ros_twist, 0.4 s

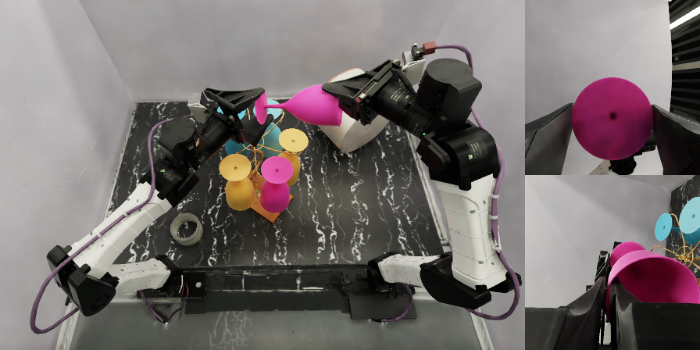R 247 -113 547, 77 62 -12, 8 -28 -96, 6. L 278 22 473, 73 -67 14, 2 23 97, 75. Camera -185 8 959, 51 2 -86, -1 -100 -3

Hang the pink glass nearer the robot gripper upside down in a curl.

right_twist: {linear: {x: -0.010, y: -0.027, z: -0.057}, angular: {x: 0.62, y: -0.17, z: 0.00}}
right_gripper: {position: 0.000}
left_twist: {linear: {x: -0.003, y: -0.001, z: 0.038}, angular: {x: 0.62, y: -0.18, z: -0.02}}
left_gripper: {position: 0.056}
